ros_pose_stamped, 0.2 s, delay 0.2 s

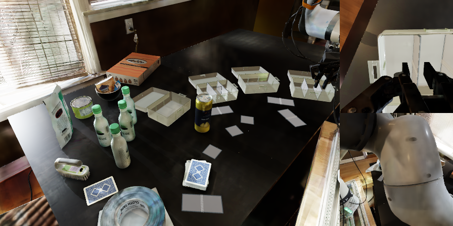R 164 -565 53, 1 -2 -100, 95 30 1, 28. Camera 195 495 546, 49 -63 -60, -80 -60 -3
pose: {position: {x: 0.1639, y: -0.5648, z: 0.0529}, orientation: {x: 0.592, y: 0.806, z: -0.006, w: 0.013}}
gripper: {position: 0.0276}

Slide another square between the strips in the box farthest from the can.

pose: {position: {x: 0.1735, y: -0.5431, z: 0.0934}, orientation: {x: 0.579, y: 0.815, z: -0.003, w: 0.009}}
gripper: {position: 0.0285}
